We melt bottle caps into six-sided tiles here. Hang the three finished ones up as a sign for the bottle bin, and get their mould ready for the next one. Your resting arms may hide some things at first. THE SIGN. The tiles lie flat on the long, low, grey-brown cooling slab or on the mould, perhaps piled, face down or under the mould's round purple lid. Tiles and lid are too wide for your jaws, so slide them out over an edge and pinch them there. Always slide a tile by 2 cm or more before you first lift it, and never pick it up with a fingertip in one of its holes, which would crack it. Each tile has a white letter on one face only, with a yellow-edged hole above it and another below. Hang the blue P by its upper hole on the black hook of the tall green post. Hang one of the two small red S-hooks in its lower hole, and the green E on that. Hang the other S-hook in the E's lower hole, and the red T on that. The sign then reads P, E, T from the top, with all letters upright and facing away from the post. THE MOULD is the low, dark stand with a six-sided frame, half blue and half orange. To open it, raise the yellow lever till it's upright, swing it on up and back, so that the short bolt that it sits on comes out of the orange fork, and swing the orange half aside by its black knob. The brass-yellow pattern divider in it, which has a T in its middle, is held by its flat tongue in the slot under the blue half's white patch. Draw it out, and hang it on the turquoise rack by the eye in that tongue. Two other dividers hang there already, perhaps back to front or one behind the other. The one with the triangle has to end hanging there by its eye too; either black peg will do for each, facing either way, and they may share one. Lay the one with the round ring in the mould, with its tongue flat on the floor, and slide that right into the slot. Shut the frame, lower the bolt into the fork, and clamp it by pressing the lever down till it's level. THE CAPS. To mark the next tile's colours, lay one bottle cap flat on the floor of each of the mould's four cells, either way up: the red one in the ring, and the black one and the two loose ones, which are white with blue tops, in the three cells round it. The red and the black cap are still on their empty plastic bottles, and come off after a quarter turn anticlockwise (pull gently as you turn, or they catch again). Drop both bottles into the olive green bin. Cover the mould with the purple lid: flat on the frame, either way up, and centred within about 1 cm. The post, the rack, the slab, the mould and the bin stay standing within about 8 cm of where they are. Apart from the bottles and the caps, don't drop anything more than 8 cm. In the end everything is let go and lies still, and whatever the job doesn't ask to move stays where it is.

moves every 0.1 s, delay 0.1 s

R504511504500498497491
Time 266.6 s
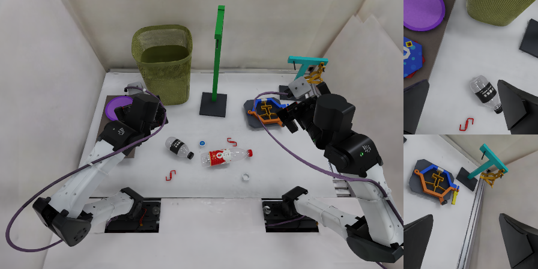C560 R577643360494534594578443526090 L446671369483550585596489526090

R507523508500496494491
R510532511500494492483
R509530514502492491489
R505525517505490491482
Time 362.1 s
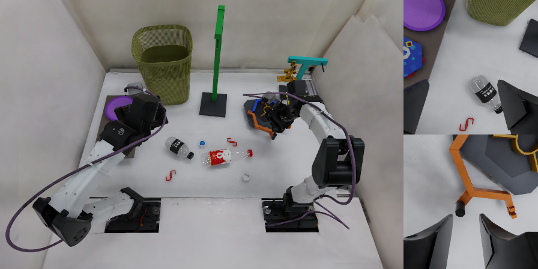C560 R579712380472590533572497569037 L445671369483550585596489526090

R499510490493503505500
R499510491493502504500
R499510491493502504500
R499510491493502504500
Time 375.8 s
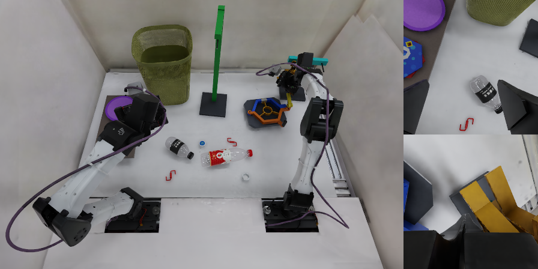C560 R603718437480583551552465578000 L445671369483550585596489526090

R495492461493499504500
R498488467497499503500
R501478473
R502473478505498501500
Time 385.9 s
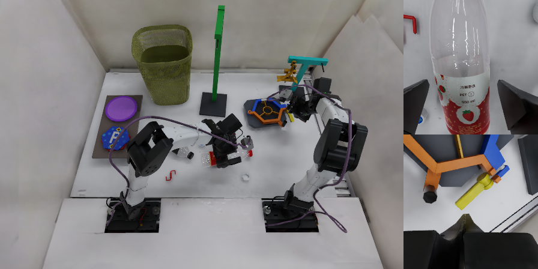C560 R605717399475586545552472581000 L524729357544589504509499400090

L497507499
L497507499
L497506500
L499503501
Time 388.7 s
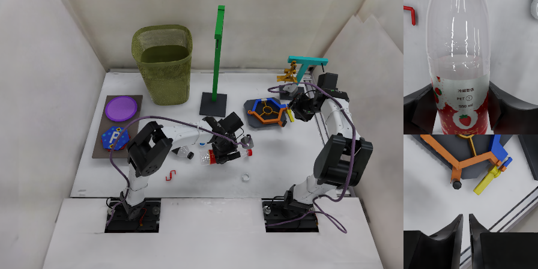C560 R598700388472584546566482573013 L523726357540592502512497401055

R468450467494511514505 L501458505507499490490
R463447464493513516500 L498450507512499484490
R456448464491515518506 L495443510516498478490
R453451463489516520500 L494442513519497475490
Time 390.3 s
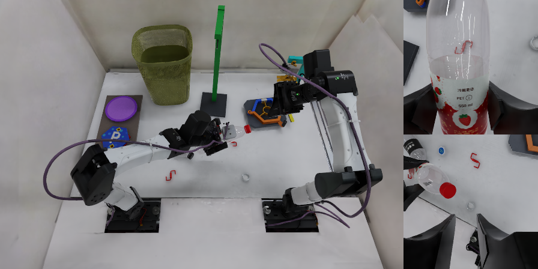C560 R555662363450578538586541528030 L517697362579549536525527407054

R465467481492514514507 L504461522521496477490
R469470484493512512505 L503463519519496479490
R472478495494510509514 L503464516518496480490
R478486504495509506513 L503462516517496481490
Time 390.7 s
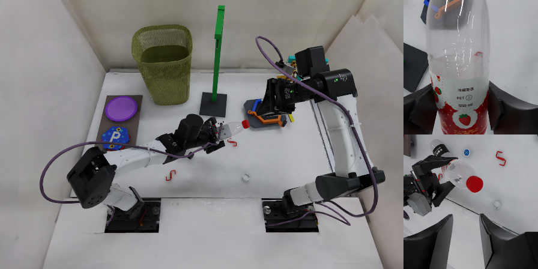C560 R545654359444574538583553519040 L518694365584535542531533411054

R478491510496508504510 L501464515516496483490
R481492511497507503500 L499466514515496484490
R485489511500506502500 L498469512513496486490
R488487511502506502500 L497472511512497487490
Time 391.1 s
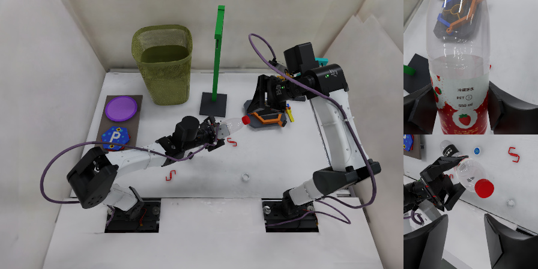C560 R539654361444575535582556511050 L519690367586524545535536414054

R490488510503505502500 L497474509511497489490
R494490507503504501500 L496474510512496488490
R497491506504503501500 L496474510513496486490
R499491505504502501500 L495474511514496485490
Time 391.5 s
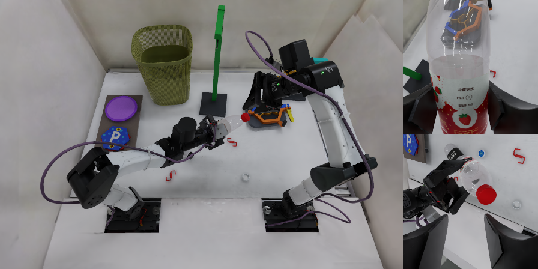C560 R536653362444575535581557509050 L518688368587516547538539416054

R499491504505502501500 L495474513514496484490
R499491503504502500500 L496476512512496487490
R500491504504502500500 L497478509510497489490
R500492502504501500500 L497479505508498491490
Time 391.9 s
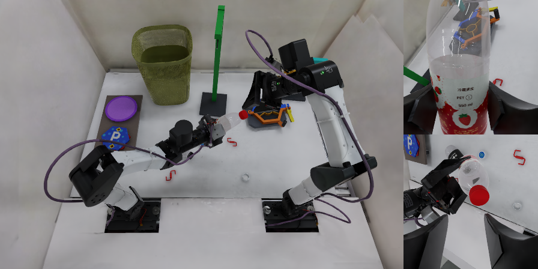C560 R536653363444574537581557509050 L518686370587506549542541419054

R500495502 L496482504507498493490
L495486504506498494490
L495489503505498495490
L496489503504498495490
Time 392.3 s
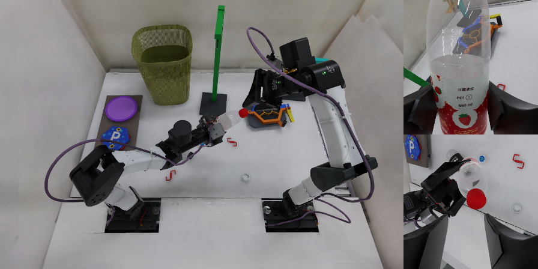C560 R536652364444573539582557510050 L518684371587503549544542420054

L497488503504498496490
L498489502503498497490
L499493502502499498490
L499496501
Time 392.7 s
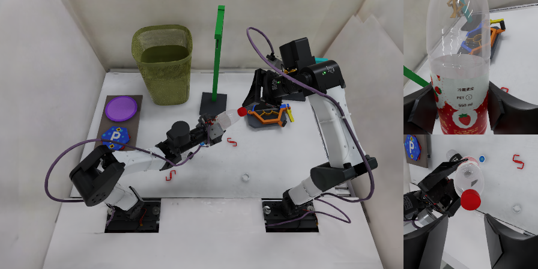C560 R536651364444573539582557510050 L517682371586498550546542422054

L499498500
hold
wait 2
R500503500501500501500
R499507502501500502500
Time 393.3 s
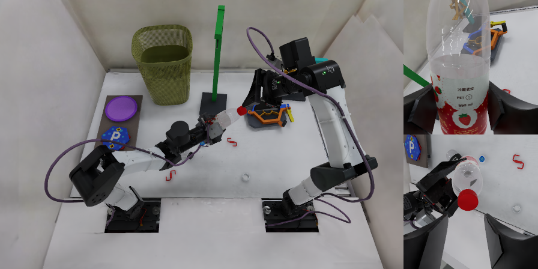C560 R536651364444573539581557510050 L517681371586497550547543423054

R497511503 L500502499
R495511504 L500503499
R493509505 L500503500
R494506503 L500502500
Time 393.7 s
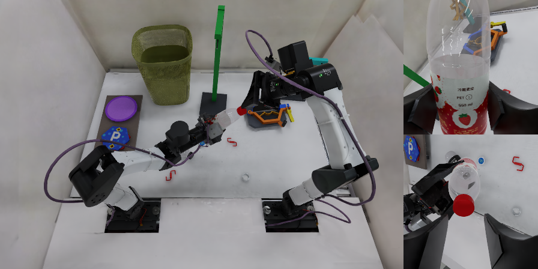C560 R535655365443573539581558511050 L517681371586497550547543423054

R495506503
R496506502
R496508502
R496509502
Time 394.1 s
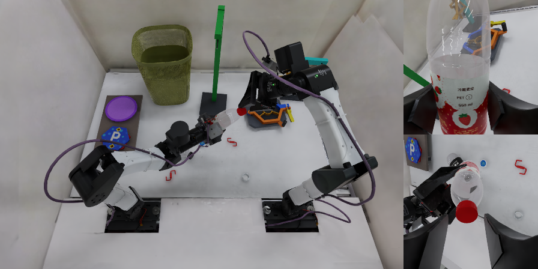C560 R533656366443572539581558511050 L517681371586498550546543422054

R497507501
R499504501
R500503500
R501503499
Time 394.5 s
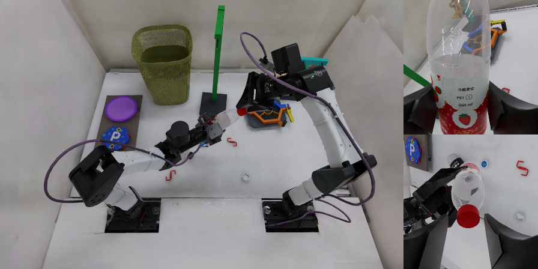C560 R532657367442572539580559511050 L517681371586498550546543422054

R502503499
R502503498
R502503498
R502502498
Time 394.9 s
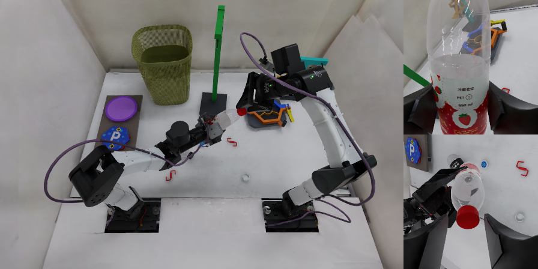C560 R532658367442572539580558511050 L517681371586498550546543422054

R501500499
hold
hold
R500500501500501500486
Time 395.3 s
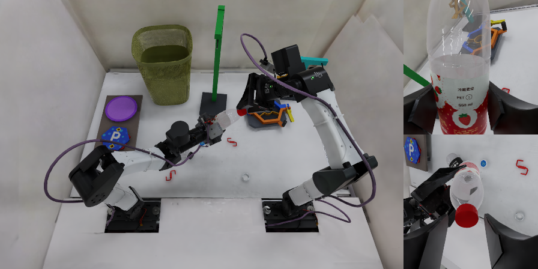C560 R532658366443572539580558511050 L517681371586498550546543422054

R500500501500501500486
R500500501500500500489
hold
hold
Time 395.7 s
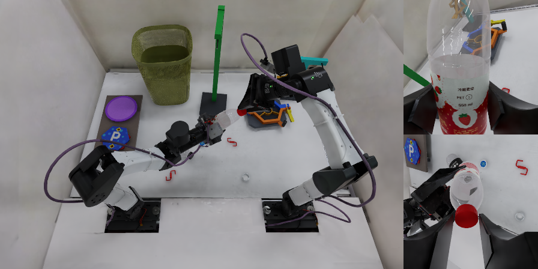C560 R532658366443572539581558510036 L517681371586498550546543422054

hold
R500500500500500500492
R500500500500500500492
R500500500500500500494
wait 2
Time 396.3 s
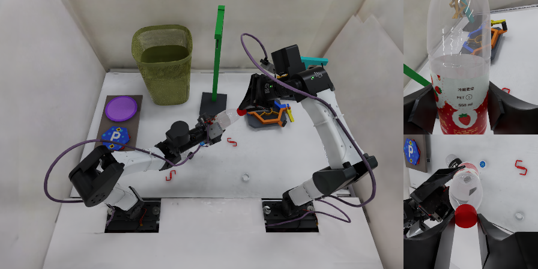C560 R532658367443572540581558510031 L517681371586498551547543422054

hold
R500500500500500500487
R500500500500500500487
R500500500500500500488
hold
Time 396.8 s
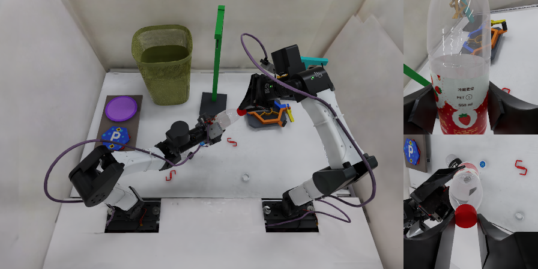C560 R532658367443572540581558510030 L517681371586498551547543422054

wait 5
R500498499504494499490 L501500499496506501490
R501496499508488498490 L501500498492512501490
R500495499513482498490 L502501496488518502490
R500496497515478497490 L502502493484522502490
R500497494515475496490 L503503490482524502490
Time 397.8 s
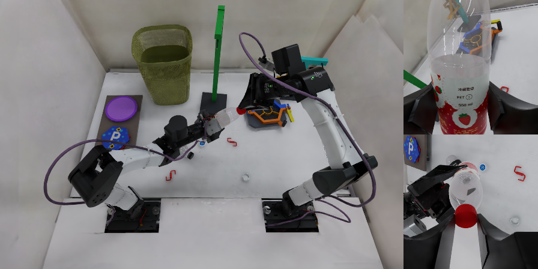C560 R532657368440569540580556523030 L517681373591502541537539416054

R500498492515474496490 L504504487481525502490
R502500492514475496490 L505506486480526503490
R502500492514475496490 L505507487480526503490
R502501492514475496490 L505507486479526503490
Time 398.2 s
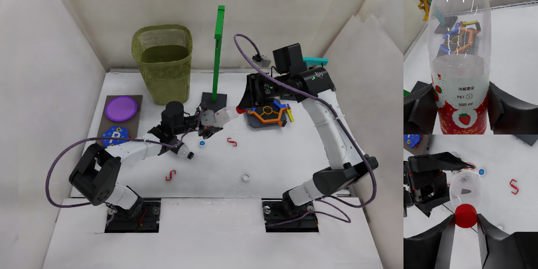C560 R532656368434565537573548548030 L517680373597509521518528405054

R502501492514475496490 L503507485479526503490
R502501492514475496490 L502507484479526503490
R501501492514475496490 L501506484479526503490
R501501491513475496490 L499506484479526503490
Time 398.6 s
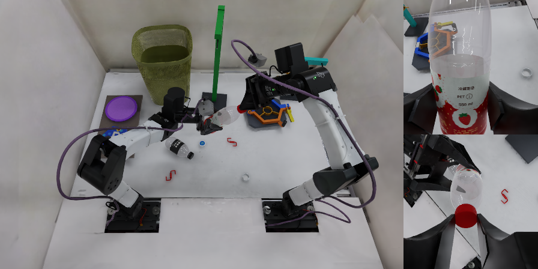C560 R532655368429563532564538567030 L519680373599513501499515401054

R501502491513475496490 L498506484480526503490
R502501490508481497490 L498505484484520502490
R502501490503487498490 L497505483488514501490
R502501490498492499490 L497505483492510501490
